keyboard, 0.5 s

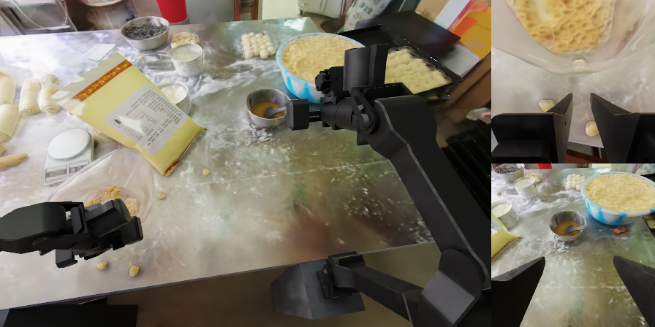R 172 369 398, -13 64 76, 99 2 15, 86. L -354 613 140, -5 99 14, 94 0 35, 22. Camera 664, 0 84 55, 100 0 0

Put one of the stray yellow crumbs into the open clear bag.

L> f10 s2 i4 j2 z24
